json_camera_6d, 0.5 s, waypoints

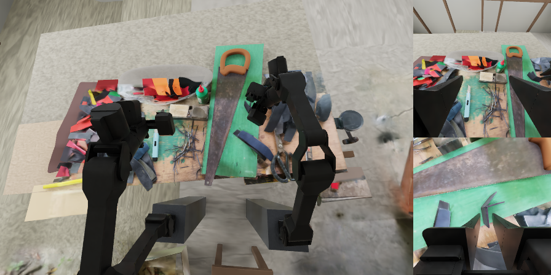R 202 -126 755, -22 13 97, 46 -86 22, 22. L -176 -73 555, 8 -58 81, 99 -3 -12, 85. Camera 778, -10 -27 -96
{"right": {"position": [0.202, -0.126, 0.755], "rotation": [-0.859, -0.495, -0.131, 0.462, -0.859, 0.219], "gripper": 0.022}, "left": {"position": [-0.176, -0.073, 0.555], "rotation": [-0.088, -0.811, -0.578, 0.993, -0.026, -0.115], "gripper": 0.085}}

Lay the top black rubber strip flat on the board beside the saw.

{"right": {"position": [0.184, -0.134, 0.758], "rotation": [-0.125, -0.976, -0.176, 0.992, -0.117, -0.056], "gripper": 0.023}, "left": {"position": [-0.176, -0.073, 0.554], "rotation": [-0.087, -0.811, -0.579, 0.993, -0.025, -0.114], "gripper": 0.085}}
